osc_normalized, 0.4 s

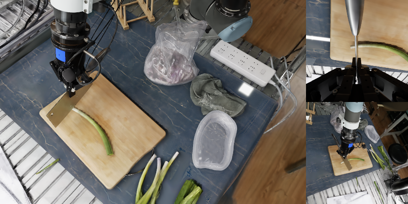R 607 -89 109, 34 5 -94, -11 99 1, 3. Camera 793 317 754, -41 -27 -87, -60 80 4

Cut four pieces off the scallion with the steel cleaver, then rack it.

[-0.001, -0.001, 0.002, -0.004, -0.001, -0.001, 0.99]
